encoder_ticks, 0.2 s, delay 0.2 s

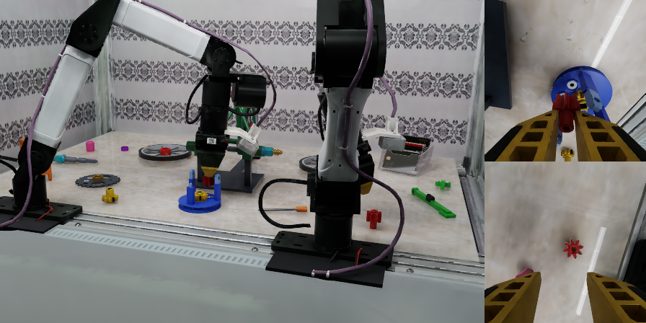R joints 12 58 38 -68 20 86, 146 -333 83, 8 -34 -94, -97 -25 0, 43. L joints -62 116 92 -71 0 11, 175 -15 72, -3 8 -100, -95 -30 0, 13. Camera -865 -412 398, 92 29 -27, 30 -95 1
2182,2710,2478,1274,2274,3032,43,1342,3366,3098,1242,2043,2177,13

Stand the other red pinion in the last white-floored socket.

2151,2692,2444,1307,2263,3013,43,1343,3376,3096,1225,2036,2186,0
